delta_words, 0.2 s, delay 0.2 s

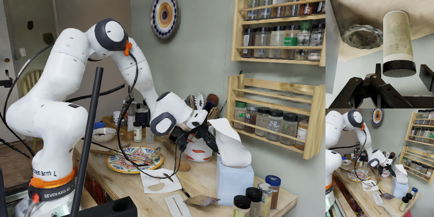R 250 436 923, 73 68 -1, 2 -1 100, 62. Camera 542, 0 26 96, 100 0 0

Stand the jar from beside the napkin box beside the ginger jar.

R right 5 down 7 near 3 cw 1 close 1
